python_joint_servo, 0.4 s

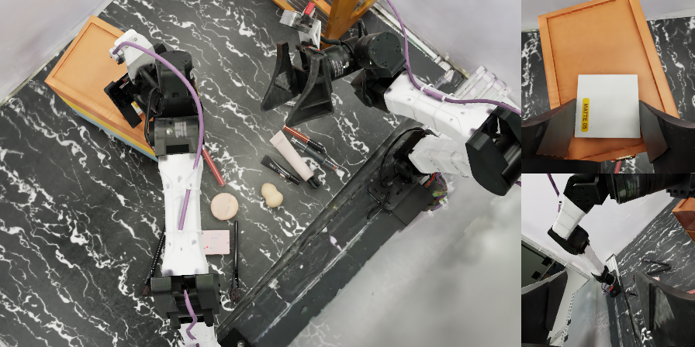R joints 3 66 34 60 -67 76, 242 -123 326, 30 94 18, 67 -8 -74, 90. L joints -41 122 123 -41 -36 -22, 474 10 241, 86 3 -51, 0 -100 -6, 76. Camera 46 119 1264, 14 -15 -98, -71 -70 0
right.servo_j([0.053, 1.146, 0.597, 1.042, -1.165, 1.322])
right.gripper.move(0.090)
left.servo_j([-0.714, 2.132, 2.152, -0.709, -0.624, -0.386])
left.gripper.move(0.076)

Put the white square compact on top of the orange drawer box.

left.servo_j([-0.703, 2.103, 2.095, -0.623, -0.588, -0.371])
left.gripper.move(0.063)
